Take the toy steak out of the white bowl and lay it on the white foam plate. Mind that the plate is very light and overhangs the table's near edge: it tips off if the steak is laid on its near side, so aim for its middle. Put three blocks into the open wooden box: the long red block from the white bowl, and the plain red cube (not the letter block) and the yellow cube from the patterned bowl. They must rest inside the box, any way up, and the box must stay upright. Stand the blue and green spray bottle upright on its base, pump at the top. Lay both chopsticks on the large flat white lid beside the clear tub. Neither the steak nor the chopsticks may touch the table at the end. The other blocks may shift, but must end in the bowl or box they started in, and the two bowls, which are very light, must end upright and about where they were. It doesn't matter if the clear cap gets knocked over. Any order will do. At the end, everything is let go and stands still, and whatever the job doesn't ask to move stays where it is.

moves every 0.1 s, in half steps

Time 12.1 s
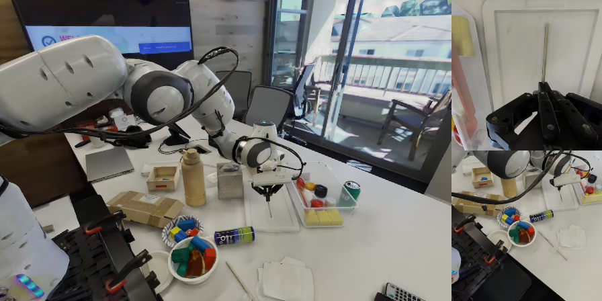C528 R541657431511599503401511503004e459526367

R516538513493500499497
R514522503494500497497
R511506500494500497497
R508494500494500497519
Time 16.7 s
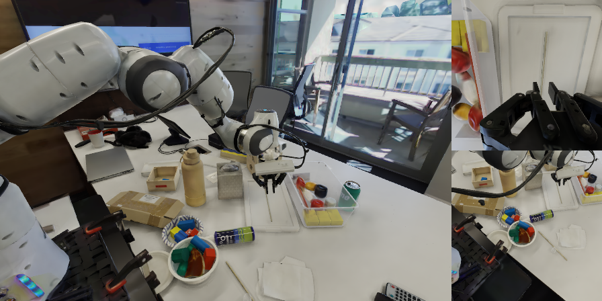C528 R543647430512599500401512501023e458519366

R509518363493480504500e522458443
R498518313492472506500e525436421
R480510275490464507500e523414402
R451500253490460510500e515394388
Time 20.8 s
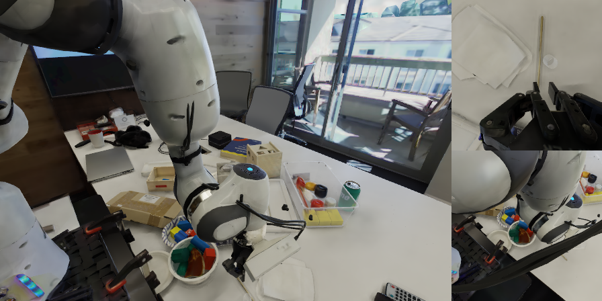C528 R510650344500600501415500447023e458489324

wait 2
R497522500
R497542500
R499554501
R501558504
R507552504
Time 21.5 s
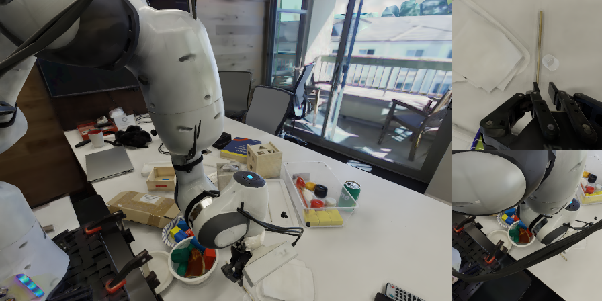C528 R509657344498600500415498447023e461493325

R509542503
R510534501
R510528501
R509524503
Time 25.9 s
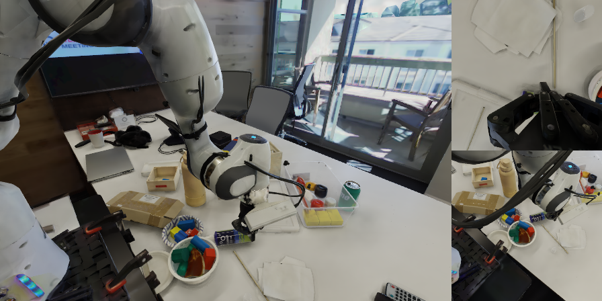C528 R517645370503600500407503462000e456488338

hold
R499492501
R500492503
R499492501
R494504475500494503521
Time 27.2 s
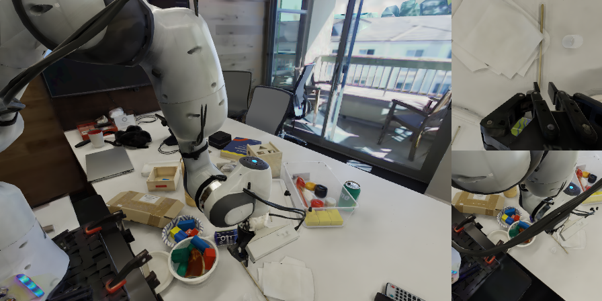C528 R513654356500600500411500454021e460493332

R497546497
R503542500
R506536500
R508530500
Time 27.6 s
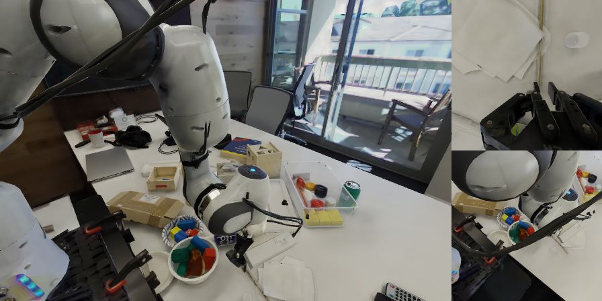C528 R513659356499600501412500453021e463497332

R507528499
R507526499
R506526497
R504520499
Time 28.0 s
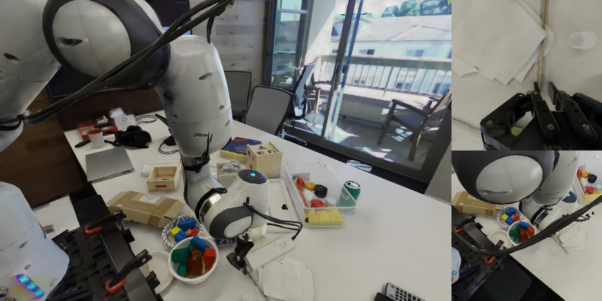C528 R513662356499600500412500453021e464500333

R504514499
R504510499
R506508497
R506506497
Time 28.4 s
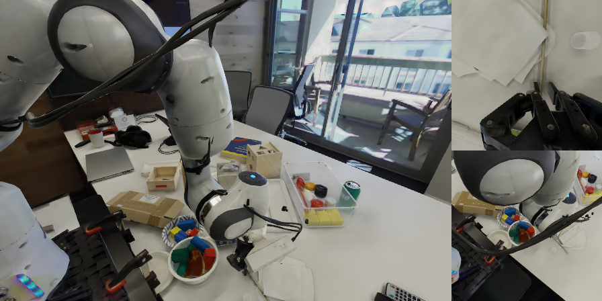C528 R513663356500600500412500453021e464501333

R504506499
R501506499
R501506499500498500479
R501504499500498500479
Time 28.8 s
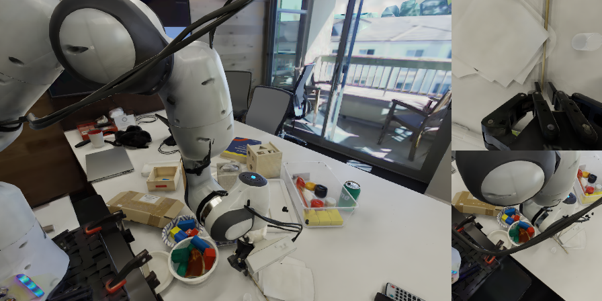C528 R513664356500600500412500452013e464502333

R500504500500498500482
R500502500500498500492
hold
hold
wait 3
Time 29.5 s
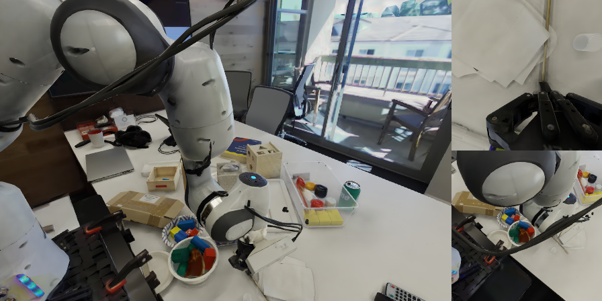C528 R514664356500600500413500451004e465502333

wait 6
R493498496
R487498493
R480496489
R474494486
R476470490
R477444497
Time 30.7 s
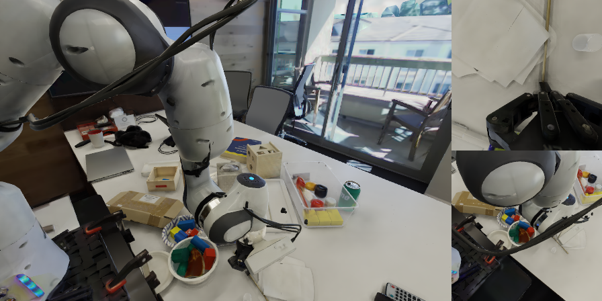C528 R513664356501600501413501451003e464501333

R486410520499506504497
R496378541500512503497
R505366581499520504497
R508366606499528504497
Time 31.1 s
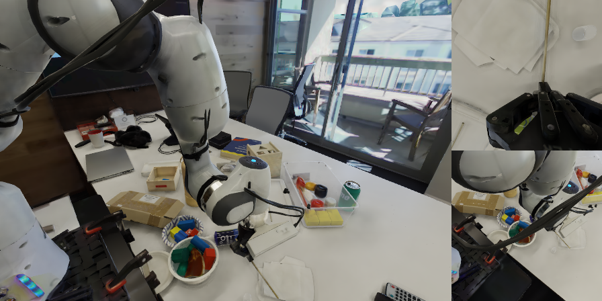C528 R516653363501600501411502455003e460494334

R505394612499530504497
R504424607499528504497
R507448599499528504497
R506468571499522504497
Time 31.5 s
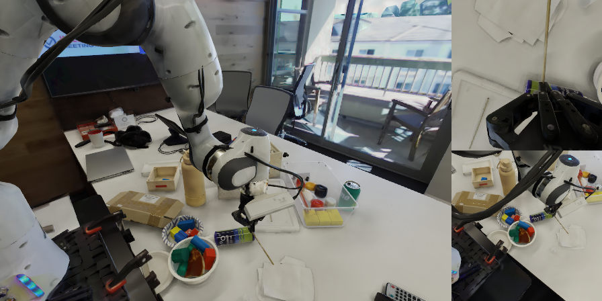C528 R518642379502600501407502464003e456488341

R511478569499522504497
R515486573500524506497
R521492585500526506497
R516496575500522506497
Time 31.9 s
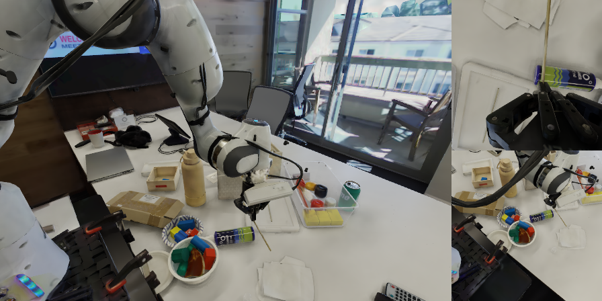C528 R520640390502600501404502473003e455490346

R516504580500522506497
R519510583499524504497
R523512590499524504497
R519510575499522504497
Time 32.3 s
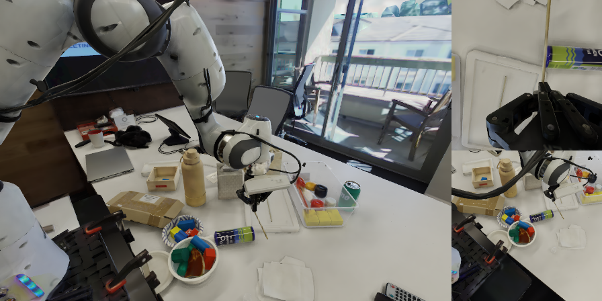C528 R522642400501600501402502480003e456494351

R520516576499522504497
R525520578499524504497
R529522585499524504497
R525518572499522504497
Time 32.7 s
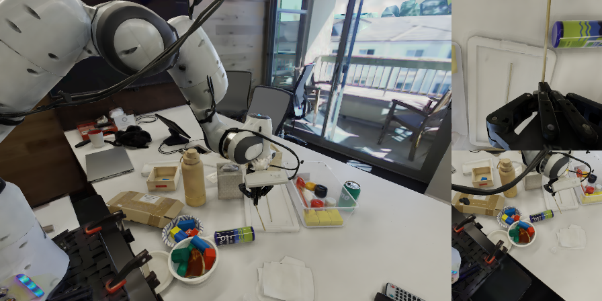C528 R525645413501600501401501489003e457502358

R523524576499522504497
R525528578499524504497
R526532585500524503497
R522526569500520503497
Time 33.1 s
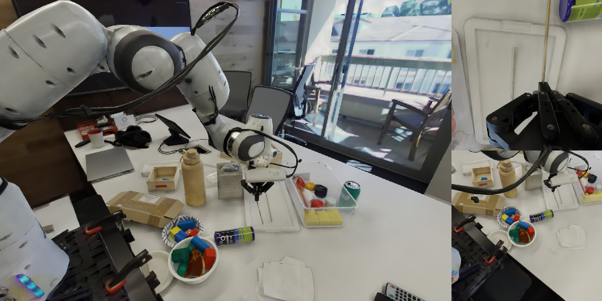C528 R528649424501600500400501496003e457511364

R522532569500516503497
R523536571499514504497
R522528558499512504497
R519534547500510503497
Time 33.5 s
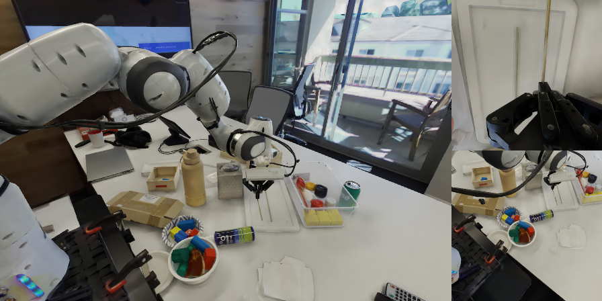C528 R530654433501600500400501500003e457521369

R514540537500508503497
R512542523501508504497
R509540514500508506497
R506526508500508506497
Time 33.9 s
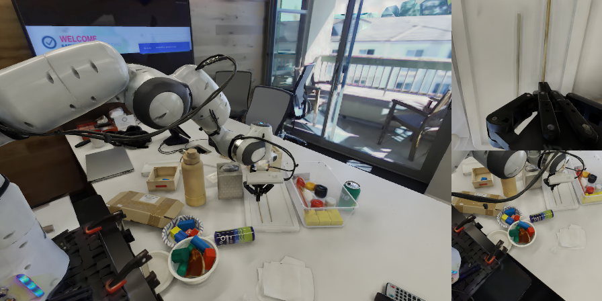C528 R531661435501600500400501500003e457529370

R504510507499508504497
R503496508500506503519
R501490507500506503519
R499488504499506504517
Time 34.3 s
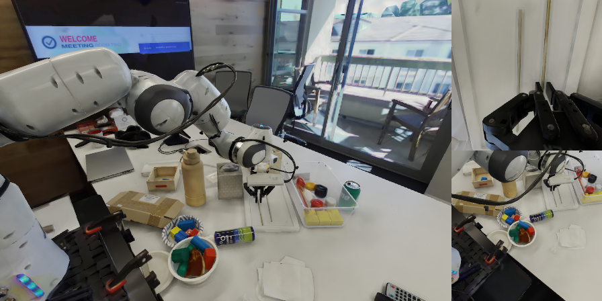C528 R532663436502600500400502500018e457532371

R499490501499506504508
R499492501499506504500
R499494501
hold
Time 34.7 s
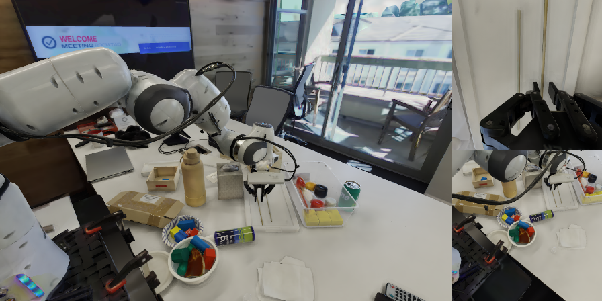C528 R532661437500600500400500503023e456532371

hold
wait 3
R499478499
R500452500
R499418499500500500516
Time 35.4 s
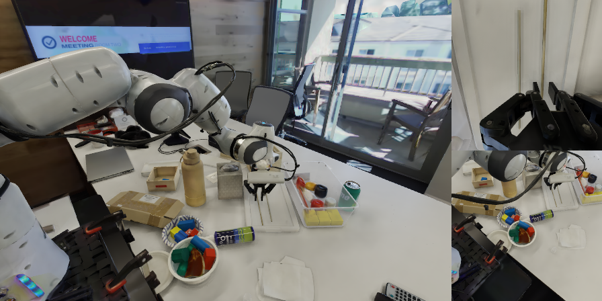C528 R533660437500600500400500503024e456531371

R497386497500500500516
R489404492500500503513
R482432487
R477464483
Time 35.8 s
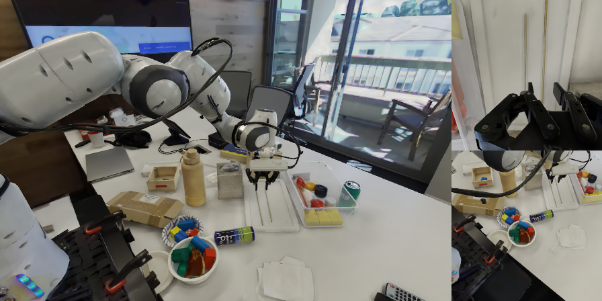C528 R535648439501600500400501504039e456523371

R477486483
R480494483
R483492486
R487490490
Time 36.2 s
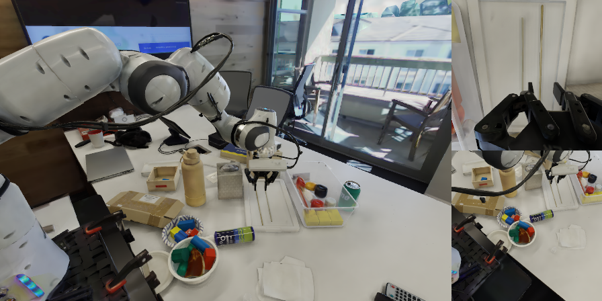C528 R533647437500600499400500504039e456521370

R489492494
R490496499
R493500501
R497504503
